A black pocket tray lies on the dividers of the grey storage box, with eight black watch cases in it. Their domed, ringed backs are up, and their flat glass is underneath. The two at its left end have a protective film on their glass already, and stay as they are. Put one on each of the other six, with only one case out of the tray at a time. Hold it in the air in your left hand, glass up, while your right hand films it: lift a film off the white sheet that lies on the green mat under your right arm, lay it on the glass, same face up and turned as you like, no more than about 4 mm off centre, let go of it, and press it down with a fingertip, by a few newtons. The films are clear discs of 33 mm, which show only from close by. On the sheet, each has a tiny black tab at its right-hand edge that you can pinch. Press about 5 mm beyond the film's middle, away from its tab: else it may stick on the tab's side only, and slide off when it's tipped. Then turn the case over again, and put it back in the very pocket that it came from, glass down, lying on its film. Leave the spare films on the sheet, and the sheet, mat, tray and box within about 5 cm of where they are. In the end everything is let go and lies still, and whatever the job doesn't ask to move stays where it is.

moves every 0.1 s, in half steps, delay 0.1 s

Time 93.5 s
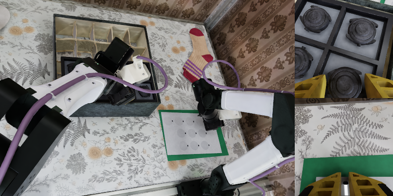C556 R648678335571570510515499401006 L548656340556576533552499415040

R496506497 L498502498500500502487
R496506497 L496502497
R496506497 L498502498
R496506497 L498502498
R496506497 L498502498
R496506497 L498502498
R496506497 L498502498
R496506497 L498502498
R496506497 L498502498
R496506497 L498502498
R496506497 L498502498
R496506497 L498502498
R496506497 L498502498
R496506497 L498502498
R496506497 L498502498
R496506497
R496506497 L498502498
R496506497
R496506497
R496506497 L498502498
R496506497
R496506497
R496506497
R496506497
R496506497
R496506497
R496506497
R496506497
R496502499 L498484498502500498490
R496500501499502504495 L498468498507500497490
R496496501501502504495 L500446500511500494490
R495494503503500505495 L500426500516500491490
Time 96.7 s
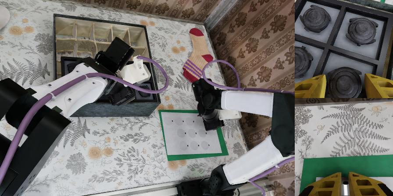C556 R648678335571570510515499401006 L547656339555577534553500415040

R495490503503500505495 L510408510523504486490
R495488503503500505495 L522394523532508482490
R495484503503502505495 L543378549545514476490
R495482503503502505495 L559362571556518473490
